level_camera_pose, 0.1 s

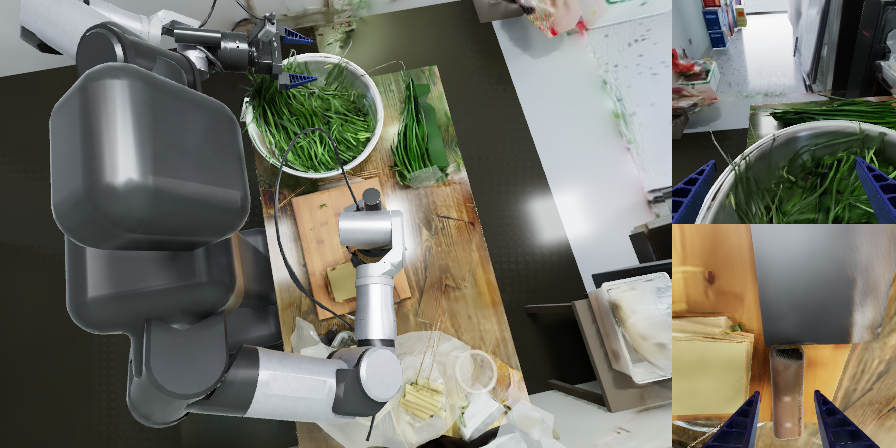R 114 976 128, 12 99 -5, 92 -9 39, 41. L -62 825 623, 97 23 11, 11 0 -99, 103. Camera 1057, 0 97 23, 100 0 0
R529744282512599495592491539041 L485706406597523511511500401103

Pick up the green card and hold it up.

R529744282511599495592491539042 L475708407596524511512500401103
